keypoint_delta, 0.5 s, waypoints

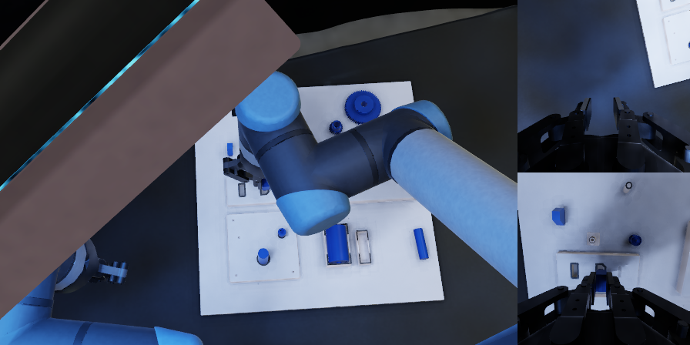R 11 996 335, 0 100 -1, 100 0 7, 11. L -220 860 165, 2 100 10, 98 0 -19, 27. Camera 1058, 0 94 33, 100 0 0

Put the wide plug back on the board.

R585477543510499503487499503 L500500500504500499496500501
